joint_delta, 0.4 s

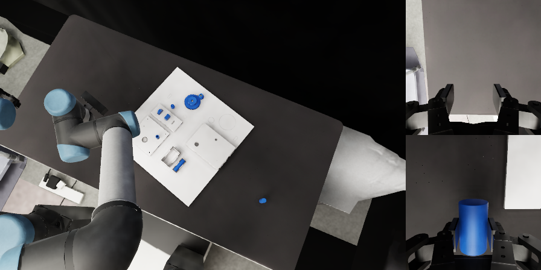R joints -141 -62 101 -128 -90 56, 384 234 58, -1 0 -100, -30 -95 1, 31. L joints -165 -98 123 -115 -90 14, 350 480 185, 0 0 -100, 0 -100 0, 44. Camera 269 -231 1130, 22 9 -97, 39 -92 0

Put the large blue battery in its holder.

R500495497503500500469 L500500500500500500499
